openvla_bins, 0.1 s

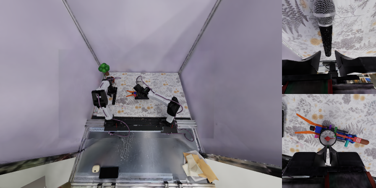R -12 2 936, -18 -14 97, 96 -22 14, 10. L -343 23 1030, 1 48 88, 100 0 0, 53. Camera 972, 0 -50 -87

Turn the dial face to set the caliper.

127 128 128 128 132 134 0 128 128 128 128 128 128 154
